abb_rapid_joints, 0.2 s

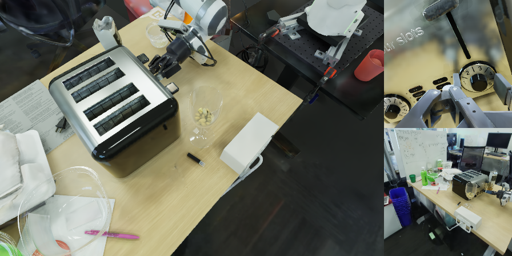R joints -9 59 -22 -118 151 97 45, 620 -245 53, 98 10 -18, 1 -90 -43, 47. Camera 831 204 632, -30 -34 -89, -75 66 1
MoveAbsJ [-9.1,58.8,-22.4,-117.7,150.7,97.4,45.5], vmax, fine, tool0;
g_MoveTo 47.1;

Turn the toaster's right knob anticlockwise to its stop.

MoveAbsJ [-10.0,58.6,-21.8,-117.4,150.0,97.8,44.9], vmax, fine, tool0;
